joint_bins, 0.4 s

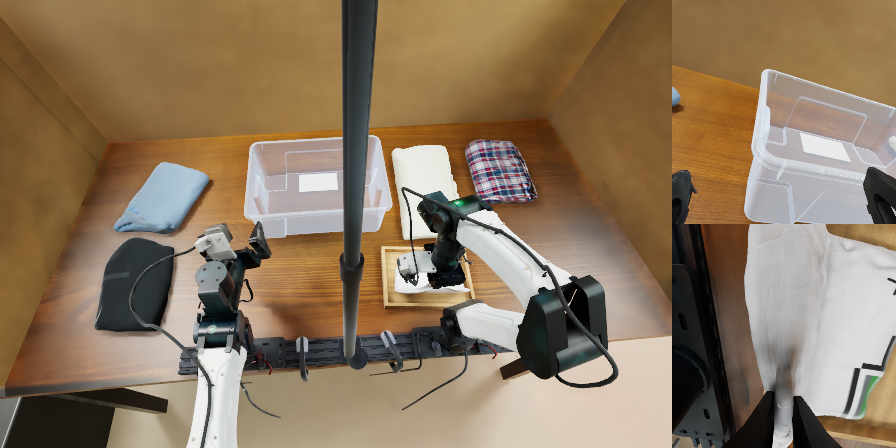R joints 15 63 43 -77 -1 -76, 115 -214 109, -13 -1 -99, 99 -3 -13, 9. L joints 0 2 0 -4 4 -18, 245 238 182, 99 -6 -8, -3 -95 32, 94. Camera -192 36 874, 54 -3 -84, -6 -100 -1

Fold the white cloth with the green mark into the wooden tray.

127 128 128 128 127 126 0 128 128 128 128 128 128 255
